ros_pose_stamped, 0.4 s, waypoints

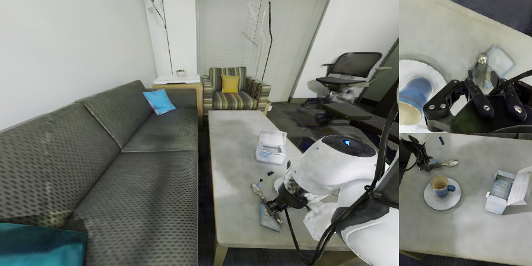R 449 161 26, 12 2 -99, -14 99 0, 40. Camera 266 471 521, 83 -13 -54, -17 -99 -2
pose: {position: {x: 0.4493, y: 0.1612, z: 0.0262}, orientation: {x: -0.072, y: 0.995, z: 0.003, w: 0.061}}
gripper: {position: 0.0398}

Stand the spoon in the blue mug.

pose: {position: {x: 0.4556, y: 0.1633, z: 0.0165}, orientation: {x: -0.076, y: 0.995, z: 0.004, w: 0.069}}
gripper: {position: 0.0005}
